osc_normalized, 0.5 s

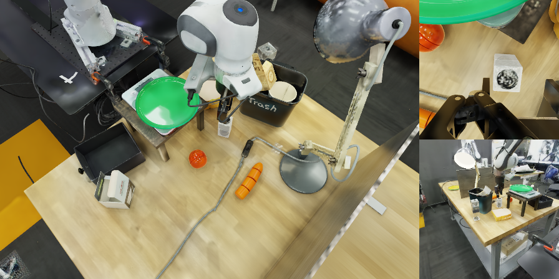R 625 32 115, -2 -4 -100, -44 90 -3, 66. Camera 892 -335 805, -31 34 -89, 74 67 0

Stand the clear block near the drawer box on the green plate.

[0.034, -0.024, -0.005, 0.001, 0.004, -0.010, -0.49]
